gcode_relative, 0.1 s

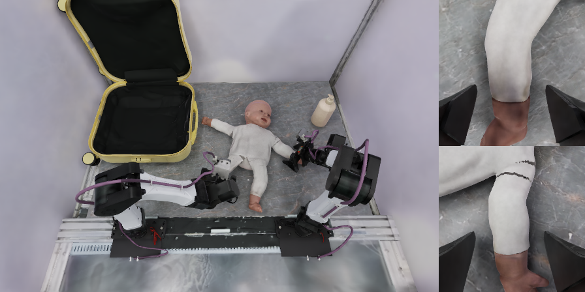R 306 -303 28, 58 69 -44, 77 -64 2, 87. L 163 6 30, 71 -20 -68, -28 -96 -1, 82. Camera -181 -8 937, 50 1 -86, 0 -100 -1

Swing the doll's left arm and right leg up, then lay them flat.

T1 G91 G1 X0.3 Y-0.4 Z0.2 A0.0 B0.0 C0.0 S87.4
T2 G91 G1 X0.0 Y0.0 Z0.0 A0.0 B0.0 C0.0 S81.8
